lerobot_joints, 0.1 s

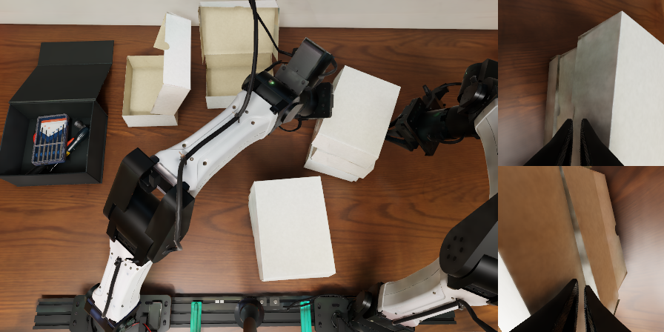R joints -22 106 84 -62 -32 16, 373 -305 146, 26 45 -85, -48 -71 -52, 3. L joints -41 127 110 -33 13 -38, 426 -159 161, 34 -58 -74, -25 -82 52, 5. Camera 66 13 790, 33 -3 -94, 1 -100 3
{"right_j1.pos": -21.9, "right_j2.pos": 105.8, "right_j3.pos": 84.3, "right_j4.pos": -62.3, "right_j5.pos": -31.9, "right_j6.pos": 15.6, "right_grip.pos": 4, "left_j1.pos": -41.0, "left_j2.pos": 126.8, "left_j3.pos": 110.4, "left_j4.pos": -33.2, "left_j5.pos": 13.1, "left_j6.pos": -38.2, "left_grip.pos": 5}

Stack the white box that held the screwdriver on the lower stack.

{"right_j1.pos": -26.1, "right_j2.pos": 107.0, "right_j3.pos": 87.0, "right_j4.pos": -66.5, "right_j5.pos": -32.0, "right_j6.pos": 10.8, "right_grip.pos": 4, "left_j1.pos": -38.0, "left_j2.pos": 124.4, "left_j3.pos": 107.7, "left_j4.pos": -33.4, "left_j5.pos": 15.0, "left_j6.pos": -35.8, "left_grip.pos": 5}
